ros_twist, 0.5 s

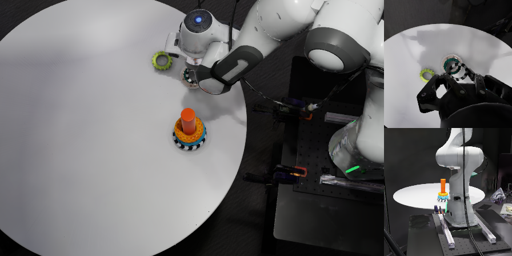R 498 -175 67, 2 -2 -100, -66 75 -3, 60. Camera 413 429 1489, 5 -29 -96, -99 -15 0

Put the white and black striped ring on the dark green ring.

twist: {linear: {x: 0.009, y: -0.016, z: -0.022}, angular: {x: 0.00, y: 0.00, z: 0.00}}
gripper: {position: 0.020}
